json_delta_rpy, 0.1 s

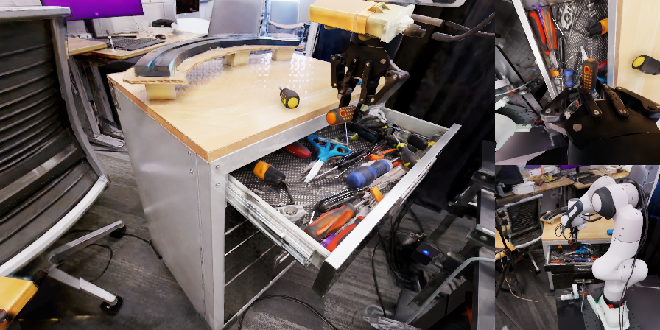R 476 155 28, 0 0 -100, 96 -27 0, 28. Camera 341 602 201, 52 -62 -59, -74 -67 6

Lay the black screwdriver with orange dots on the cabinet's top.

{"arm": {"position": {"x": 18.1, "y": -18.7, "z": 3.3}, "rotation": {"roll": -0.1, "pitch": -0.1, "yaw": 1.5}, "grip": 0.00}}
